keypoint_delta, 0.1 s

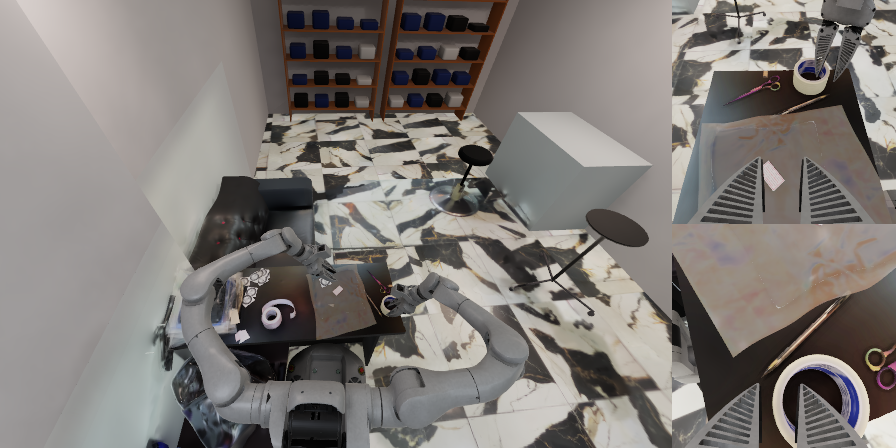R 291 1190 553, -37 92 10, 28 0 96, 34. L 17 1040 647, 58 82 3, 6 0 -100, 37. Camera 1244, 2 73 68, 100 -3 0

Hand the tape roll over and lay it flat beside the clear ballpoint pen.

R509455499500500496503500505 L500500500501500495500500504
